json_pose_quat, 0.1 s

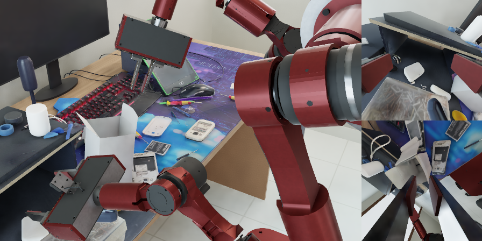R 464 121 255, 17 35 -92, -75 -56 -35, 19. L 467 432 147, 93 3 -38, 14 -95 28, 92. Camera -88 859 716, 44 -73 -52, -86 -51 0
{"right": {"position": [0.464, 0.121, 0.255], "rotation": [0.201, -0.883, 0.424, 0.000], "gripper": 0.019}, "left": {"position": [0.467, 0.432, 0.147], "rotation": [0.076, 0.819, 0.138, 0.552], "gripper": 0.092}}

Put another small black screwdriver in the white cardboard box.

{"right": {"position": [0.473, 0.101, 0.222], "rotation": [0.220, -0.838, 0.499, 0.031], "gripper": 0.020}, "left": {"position": [0.467, 0.433, 0.149]}}
